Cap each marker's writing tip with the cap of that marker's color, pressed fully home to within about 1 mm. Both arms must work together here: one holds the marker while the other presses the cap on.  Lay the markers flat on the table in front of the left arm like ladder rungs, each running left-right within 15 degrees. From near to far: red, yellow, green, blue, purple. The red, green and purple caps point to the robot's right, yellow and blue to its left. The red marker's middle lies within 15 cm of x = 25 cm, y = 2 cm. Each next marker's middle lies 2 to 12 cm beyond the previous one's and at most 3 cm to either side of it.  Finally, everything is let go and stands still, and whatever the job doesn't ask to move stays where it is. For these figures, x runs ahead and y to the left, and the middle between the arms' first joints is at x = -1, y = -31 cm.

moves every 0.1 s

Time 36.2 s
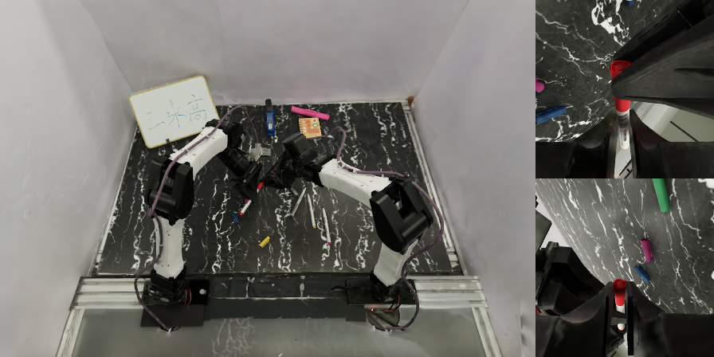C559 R488712375441572536562569464013 L482713358560570462560429464008

R476506429477481506490 L523495551525499485492
R477506430478480506490 L523496552525499485492
R476505431480479505490 L523495552525499485492
R476505432481478505490 L523496552525499485492
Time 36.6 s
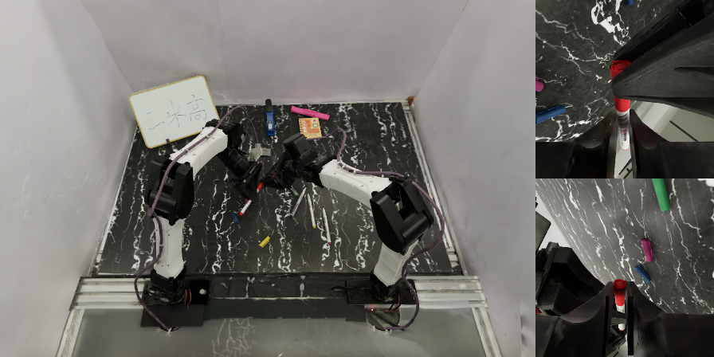C559 R488712375441572536561570463013 L482713358560570462560429464008

R476505432481478505490 L523496552525499485492
R476505432481478505490 L523496552525499485492
R476505432480478505490 L523496552525499485492
R476505432480478505490 L523496552525499485492
R476505432480478505490 L523496552525499485492
R476504432480478505490 L523496552525499485492
R476505432480478505490 L523496552525499485492
R483503451485484504490 L517497539519499489492
R491502470490490502490 L511498526513499493492
R497501489495496501490 L505500513506500497492
R504500506500501500490 L499501500500500500492
R504501504499501499518
R503501503499501499518
R502501501499500499517
R502501501
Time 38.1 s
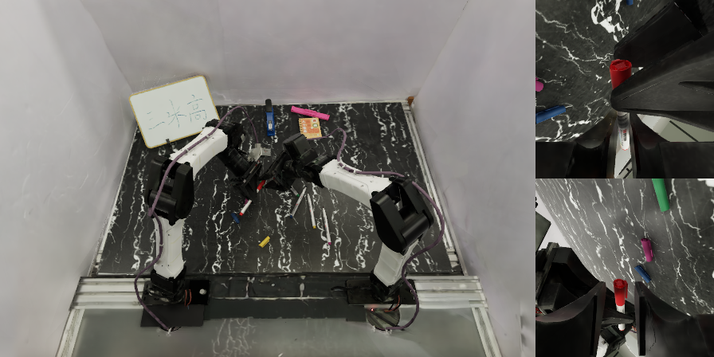C559 R488712375441572536561570463030 L482713358560570462560429464008

hold
R501501501
hold
R502498501
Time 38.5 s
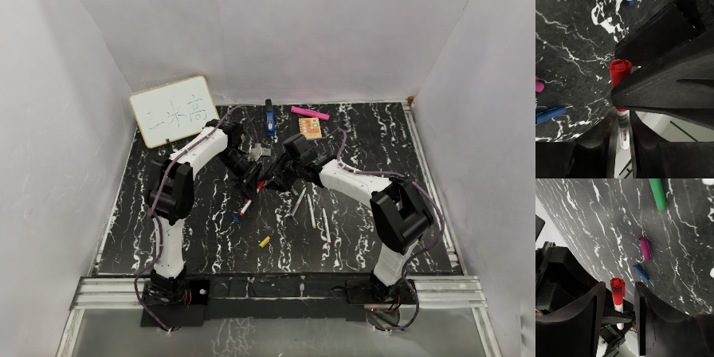C559 R488712374441573536562569462030 L482713358560570462560429464008

R503495501
R514487496500498499506 L498502499501502501492
R524477491500497497506 L495502498503503502492
R538483485498489488505 L482507491511515506492
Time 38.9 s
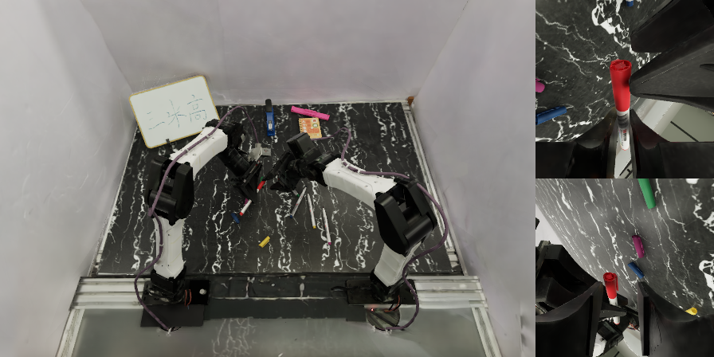C559 R493711374444575535564566461036 L482714358560571462560429463008

R547492479496480479500 L468511485519526511492
R553513477493471469500 L449517476530540518492
R559533473489465461500 L436517471538551523492
R564550470485461454500 L432516470543557525492
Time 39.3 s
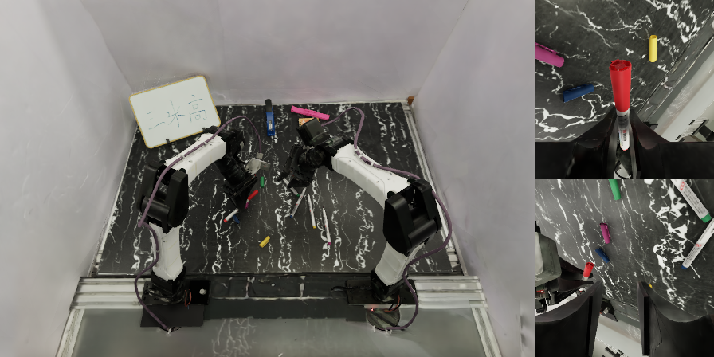C559 R506709371457587523584548476036 L470719350538585464551448432008

R569559468483460450500 L431516477545559525492
R564549471485465455500 L433518486542553523492
R557535475488470463500 L436519494537546521492
R539519483492478475500 L437519496528534516492
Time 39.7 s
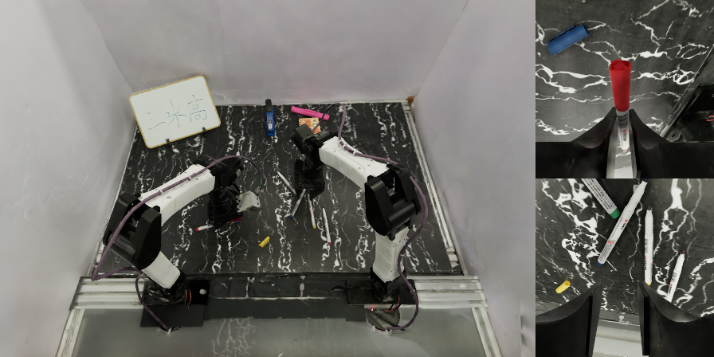C559 R522722365490599503599510500036 L452724339509598485517483403008

R524510491495486484500 L437518495521524512492
R512506495497491491500 L442518494514515508492
R506505496497494494500 L445518494509509506492
R504505496497496495500 L462520498506507506492
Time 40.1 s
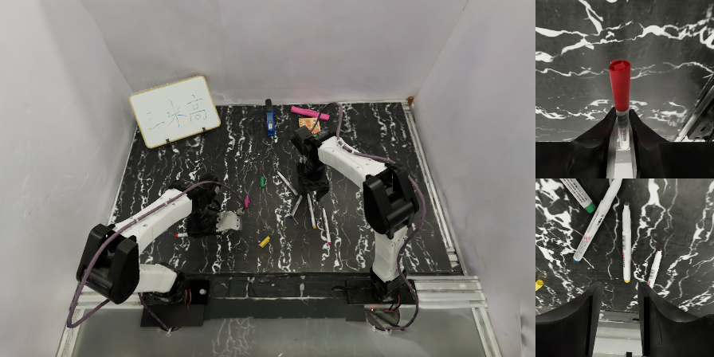C559 R526723364497600502600503508036 L437728334504600495506495400008

R503505496497497496500 L475522501504507505492
R502505497497498497500 L487521504504506505492
R501503498498499498500 L491518506504505504492
L493513507503503505492
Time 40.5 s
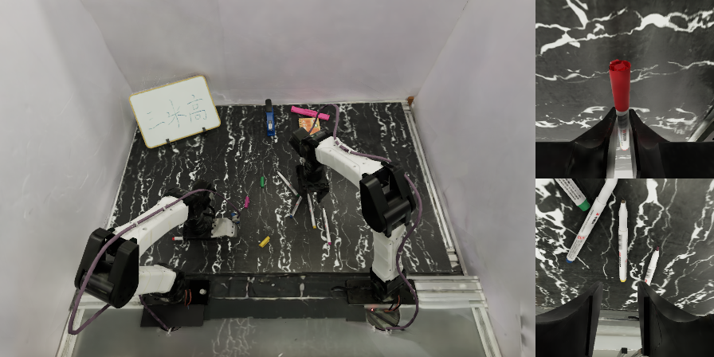C559 R527724363500600499599500510036 L433735333504600497502497400008

L493511505502503505492
L492508504502502505492
L491506502501502505492
L491504501501502505492
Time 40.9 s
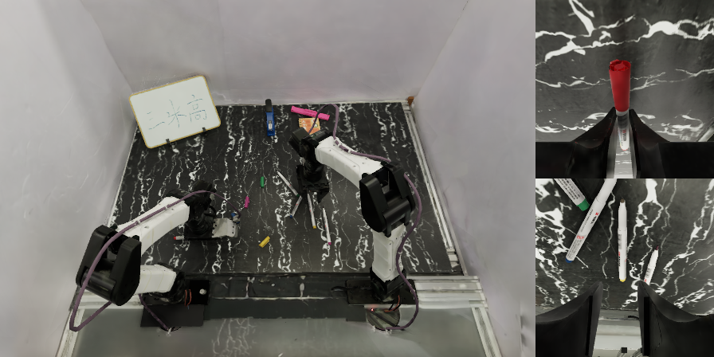C559 R527724363501600499599499511036 L433736334504600498502498400008

L491503501501502505492
L491503500500502506492
L491503499500502506492
L492503499500501505492
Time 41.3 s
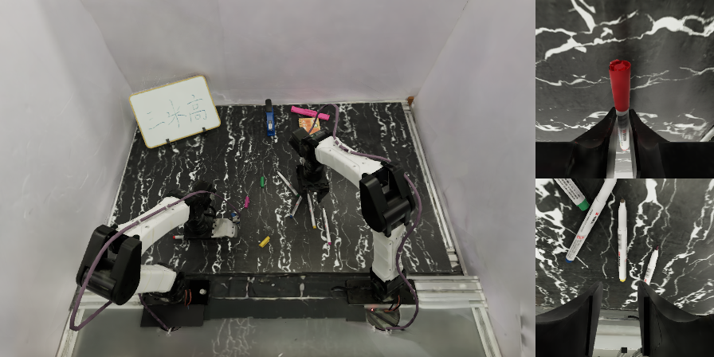C559 R527724363501600499599499511036 L432737335502600499501499400008

L494502499500501504492
L497501500
hold
hold
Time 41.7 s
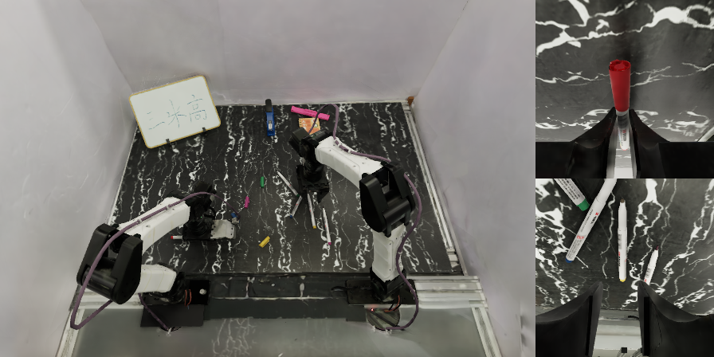C559 R527724363501600499599499511036 L430737335499600499501499400008

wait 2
R500512502500501500500
R501524504500503500500
R501534504
R503543501
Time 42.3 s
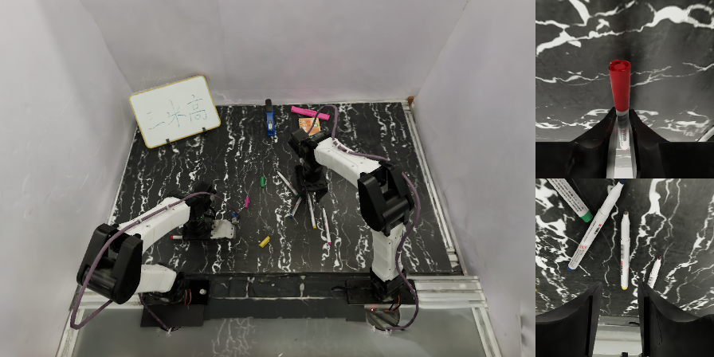C559 R526728364500600500599500510036 L430737335499600499501499400008

R503539497
R502531498
R501523500
R502519500
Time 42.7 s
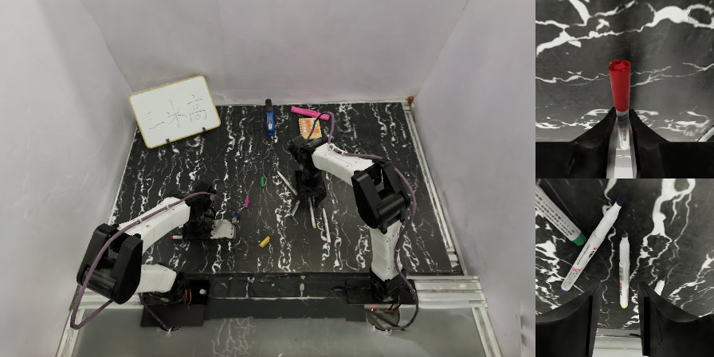C559 R526734365500600500599500510036 L430737335499600499501499400008

R503517497
R504515495
R504512494
R505511494
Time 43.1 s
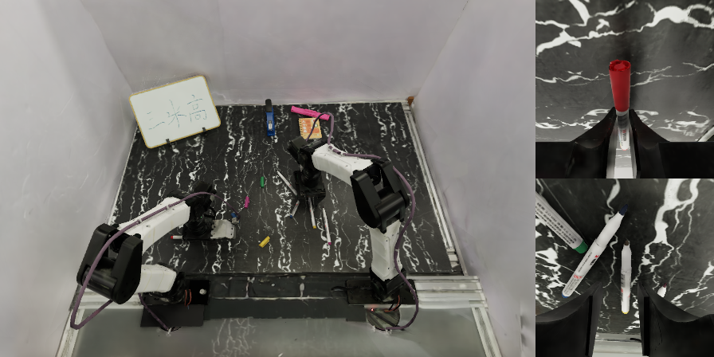C559 R525736365500600501599500510036 L430737335499600499501499400008

R505511494
R505510494
R503506497
R501502500
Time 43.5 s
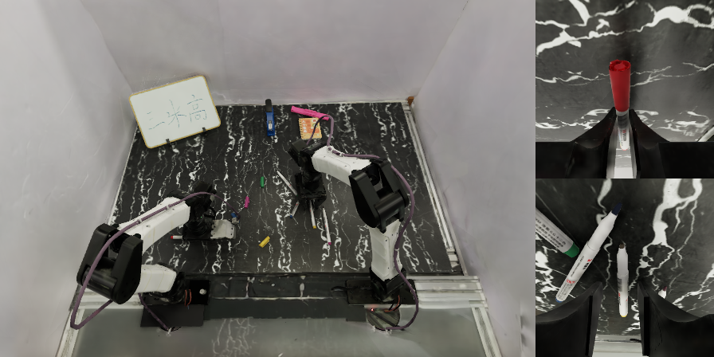C559 R526738364501600499600499509036 L430737335499600499501499400008

R502502499
R502502499500500500464 L501500500500500499520
R502502499500500500464 L501500500500500499520
R502502499500500500476 L500500500500500499518
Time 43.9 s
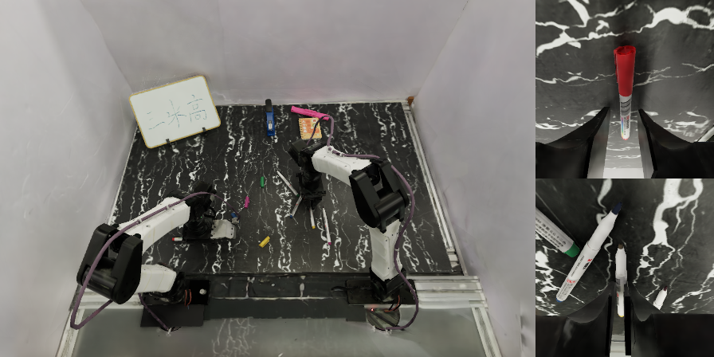C559 R526738364500600499600500509009 L430737334499600499501499400027

R502502499499500499492 L500499500
R502502499499500499492
R503502499499500499492
R502502499
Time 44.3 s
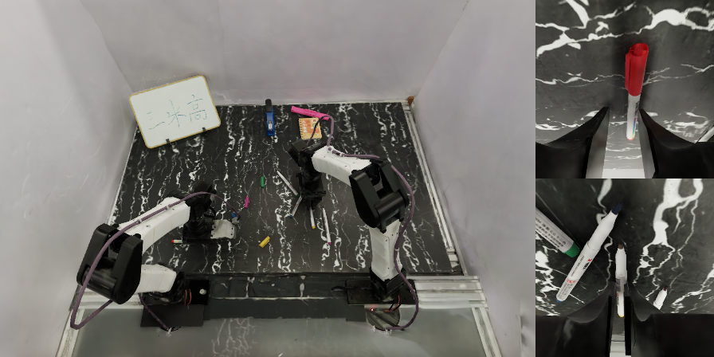C559 R526738364500600499600500509009 L431737334499600499501499400027

R502502500
R502502500
R502502500 L500491500
R502502500 L500483500
R502496500 L508472500500497500510
R502490500 L518464501500493500510
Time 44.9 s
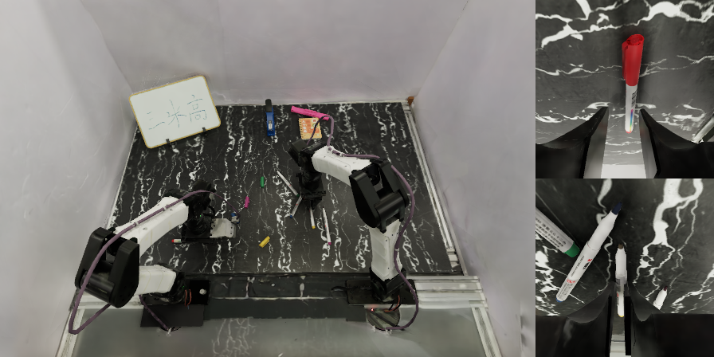C559 R526738364500600499600500509009 L431733335500600500501500400033

R503475499500499501492 L541470499500483500508
R504461497499498502492 L560480494498473501500
R511452489496491511492 L574492490497462501500
R516444484494484521492 L581498491497454502500
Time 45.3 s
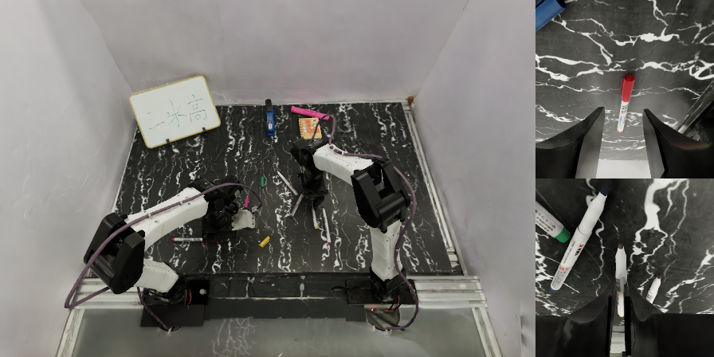C559 R529734362499600495599501510009 L450727335500600499515499401037

R525444472490475533492 L584499493499449501500
R531451459486467540492 L588498496501448500500
R532460447482461544492 L582498497501450500500
R529464444481457547492 L576499496501453500500
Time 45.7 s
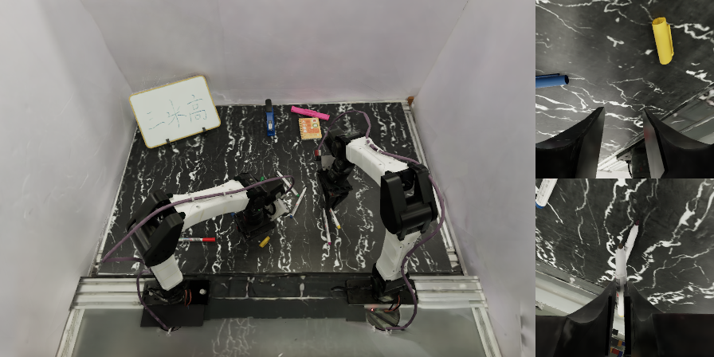C559 R541723355471594479590534529009 L477727334500600499552499415037

R521465448484460545492 L552499496500464501500
R515466453487465542492 L532499496500473501500
R505474464490475532492 L513499496500483502500
R499480474492483523492 L505498498500489502500
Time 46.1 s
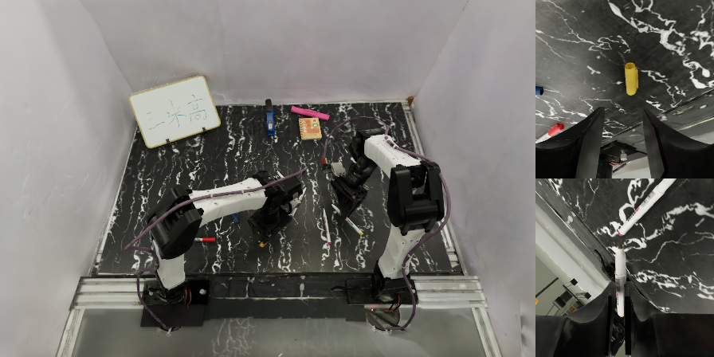C559 R548717345454578458564562546009 L487728333501600499571499429037

R495483483495491515492 L504499499500493502500
R493485487496495511492 L504499500500495501500
R494487490496498509492 L504500500500497501500
R494487491496499507492 L504500500
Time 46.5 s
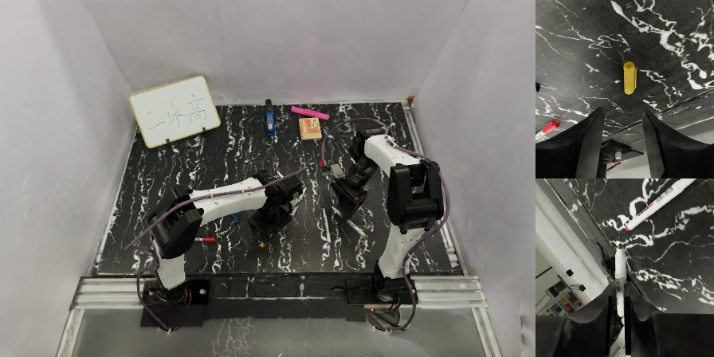C559 R548717344452575455557566549009 L487727333500600499573499432037

R494488492496500507492 L503500500
R495489493497501505492
R496492495498501504492
R498495498
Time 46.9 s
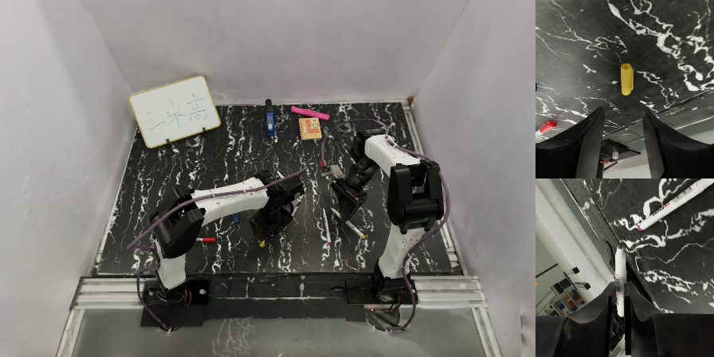C559 R547714342448571452553571547009 L488727333500600499574499433037

R499497499
hold
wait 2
L503509502
L505518502501499500500
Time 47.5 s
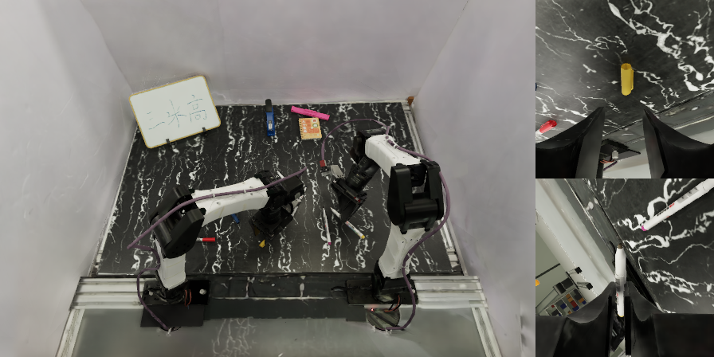C559 R546714341447570452553571546009 L488728333499600498574499433037

L505524502
L505526503
L502525502
L498524501
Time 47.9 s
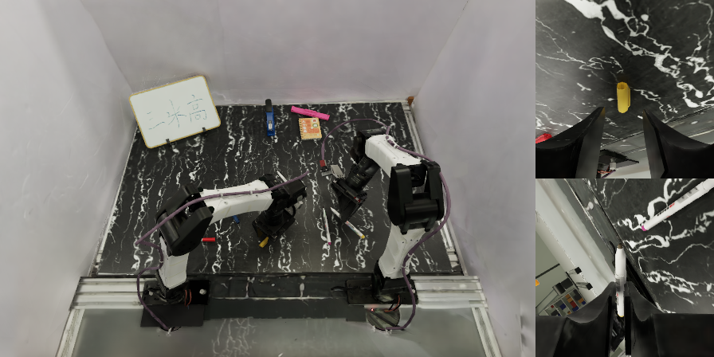C559 R546714341447570452553571546009 L490733333500600499574499433037

L498521500
L497518500
L497514500
L496511499
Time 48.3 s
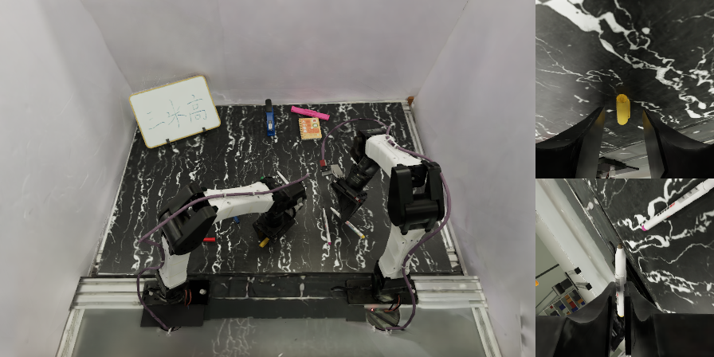C559 R546713341447570452553571547009 L490736334500600499575499433037

L496509499
L495509498
L495509498
L494509498
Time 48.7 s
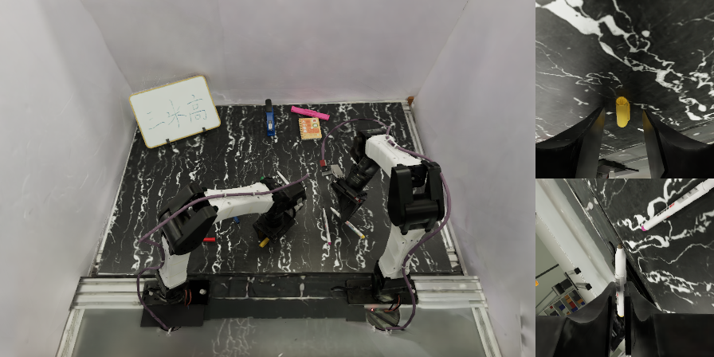C559 R546713341447570453553571547009 L490737334501600499575499433037

L495507498
L498504500
L499502501
L499502501
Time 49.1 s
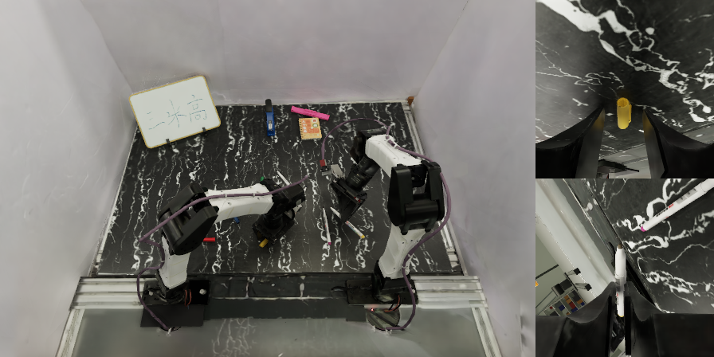C559 R546714342447571453553571547009 L489738333500600499575499434037

L499502501500500500462
L499502501500500500462
L499502501500500501474
L498502501501500501488
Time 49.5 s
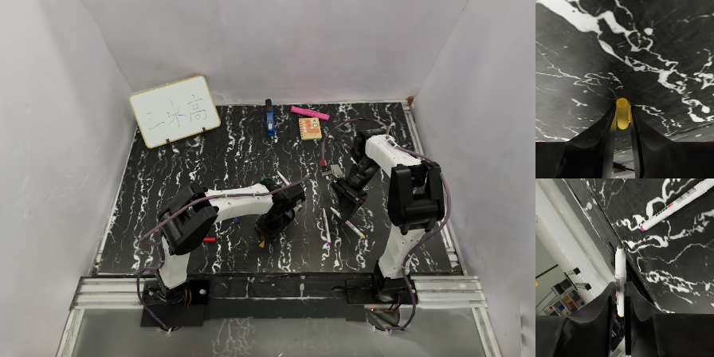C559 R547714342447571453553571547009 L489738333500600499575499434012

L498502501500500501488
L498502501501500501488
L498502501
L498502501
L498502501
L498502501
L498496501
L498490501
L497476502501502501490
L496462503502503501490
L491455512508514500490
L487452520514524498490
R490500500 L478456528521538498490
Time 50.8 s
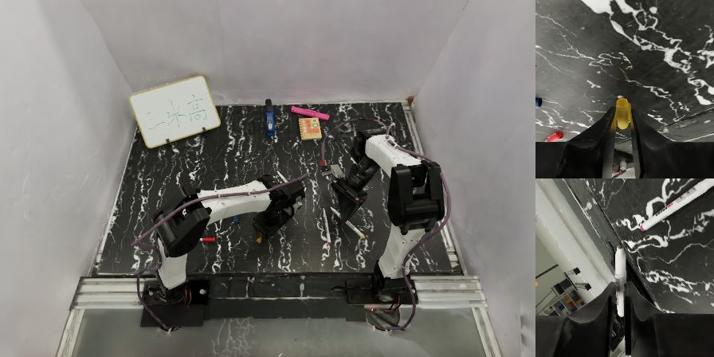C559 R547714342447571453553571547009 L487730335499600505568504426012

R480500500 L472462534526547498490
R455500500 L466472537529553501490
R433499500 L468477543531555501490
R414498502 L475476548533557499490
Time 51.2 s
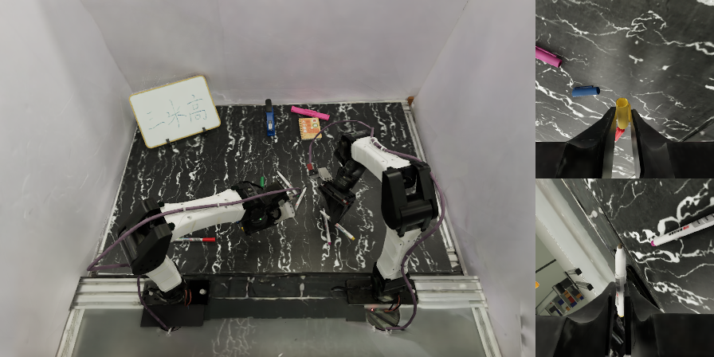C559 R539715340452572450554569548009 L477725340505597522534520408012

R405496507501504503492 L478474553534557498490
R401496513501506504492 L480472554535558497490
R400498514500507504492 L484470554536559497490
R401500512498508504492 L488470550535559497490
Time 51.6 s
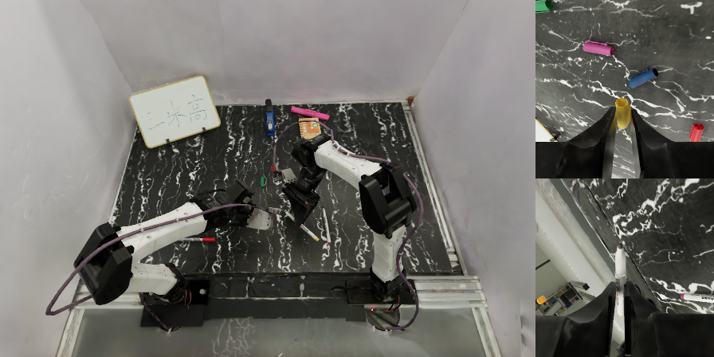C559 R513714339454574451553567552009 L465722352521589541489544411012

R401499510498507504492 L494469546535561497490
R412497515498507505492 L507471531530553497490
R422497518498506505492 L518473518526546497490
R446497518498505504492 L527477505519534497490
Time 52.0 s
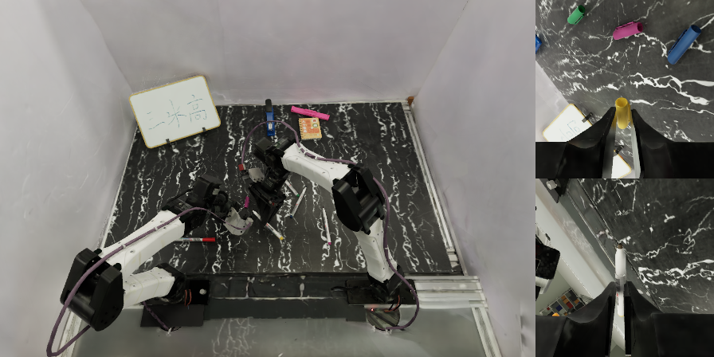C559 R485715341452574453554567550009 L459718361542578547453562438012

R465497517498504504492 L527480499513523496490
R480497510497503503492 L519483500509514496490
R487496505497501503492 L514485501507509496490
R490497502497500503492 L511487501506507496490
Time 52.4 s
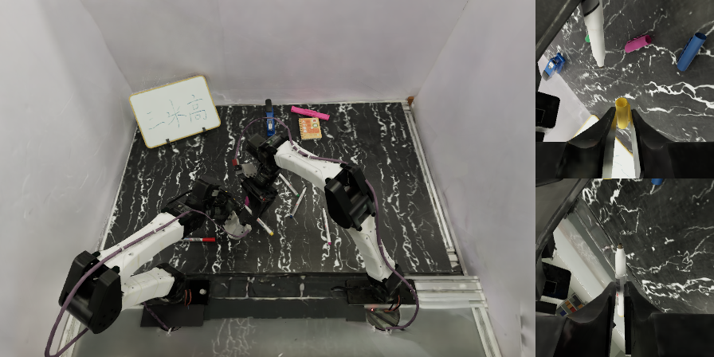C559 R480715345450574454556567548009 L462717361547576546446565447012

R491498501498500503492 L510488501505505496490
R491498501498500503492 L510488501505505496490
R491498501498500504492 L510488501505505495490
R492499501499500504492 L508489502504504496490
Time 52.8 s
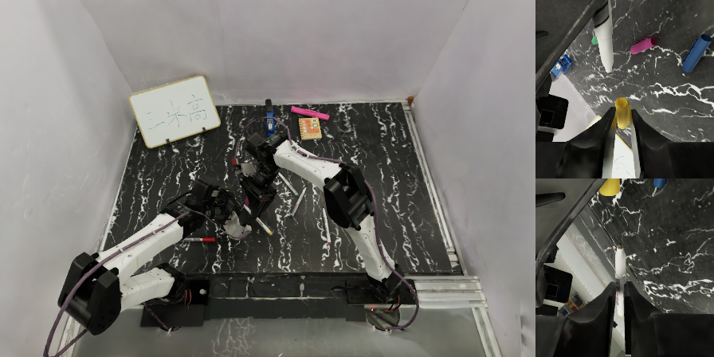C559 R479715345450573453555569547009 L463715361549573546446568450012

R494499500 L505493501502503497490
R496499501 L503497501
R497500502
R498501502
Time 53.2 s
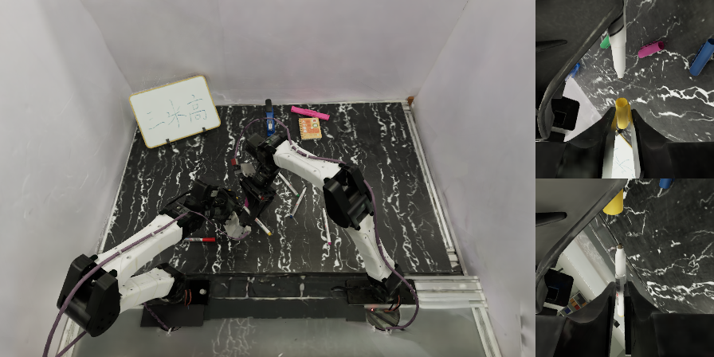C559 R479714344449571452554570546009 L465714361552572546446570453012

R498501502 L499499502
L499499502
hold
hold
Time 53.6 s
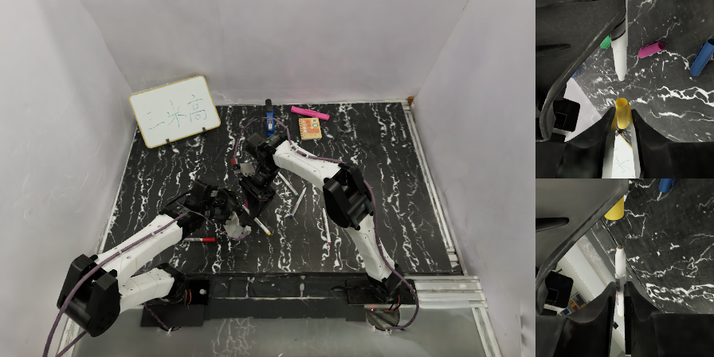C559 R478714345448571453554570547009 L465714361552572546446570453012

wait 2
L502500498
L505501495
L506501493
L507502491
L502502494501497500490
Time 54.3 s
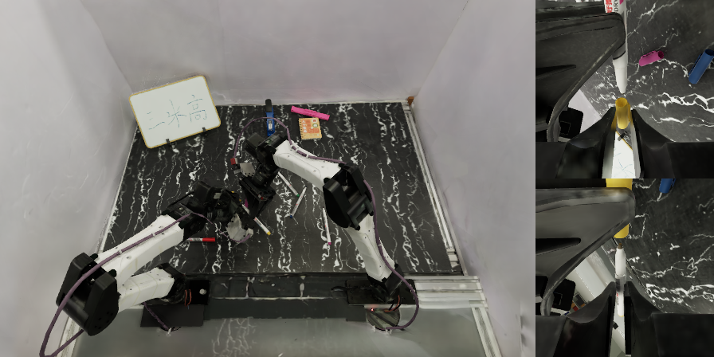C559 R478714345448571453554570547009 L468714359553572544444569454012

L499502497501496500490
L495502499501495500490
L494504499500496500490
L495504498500496500490
